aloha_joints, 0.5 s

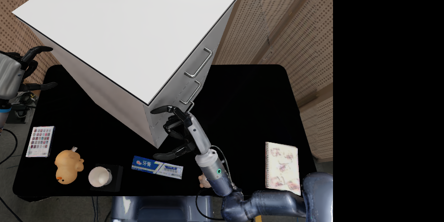R joints 45 -91 14 -105 -91 88 33, 322 -14 483, -30 85 43, 87 6 49, 93, tips -12 80 135, -17 157 142, -21 85 84, -35 80 71, -51 87 61. L joints -38 -61 -11 -65 88 85 -31, 524 292 456, 55 -61 -57, 59 -20 78, 90, tips -18 82 134, -12 158 137, 6 84 83, 22 84 71, 39 90 64. Camera 218 -34 886, 38 -1 -93, 0 -100 1
[-0.661, -1.065, -0.193, -1.141, 1.531, 1.477, -0.542, 0.95, -0.018, 0.082, 0.134, -0.012, 0.158, 0.137, 0.006, 0.084, 0.083, 0.022, 0.084, 0.071, 0.039, 0.090, 0.064, 0.783, -1.586, 0.250, -1.839, -1.595, 1.541, 0.582, 0.97, -0.012, 0.080, 0.135, -0.017, 0.157, 0.142, -0.021, 0.085, 0.084, -0.035, 0.080, 0.071, -0.051, 0.087, 0.061]

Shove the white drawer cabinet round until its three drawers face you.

[-0.676, -1.067, -0.193, -1.113, 1.525, 1.449, -0.569, 1.00, -0.018, 0.083, 0.133, -0.012, 0.158, 0.137, 0.006, 0.084, 0.083, 0.022, 0.084, 0.071, 0.039, 0.090, 0.064, 0.810, -1.613, 0.252, -1.841, -1.580, 1.530, 0.550, 0.99, -0.012, 0.080, 0.135, -0.017, 0.158, 0.142, -0.021, 0.085, 0.084, -0.035, 0.080, 0.071, -0.051, 0.087, 0.061]
